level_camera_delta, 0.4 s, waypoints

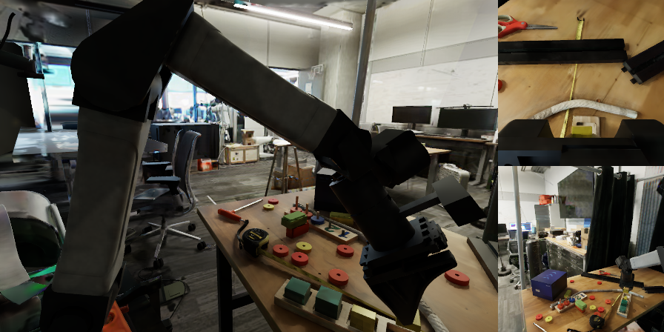R 214 261 287, 56 77 -31, -50 1 -87, 28. Camera 316, 0 22 98, 100 -1 0

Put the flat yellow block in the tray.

R496514494501504501472
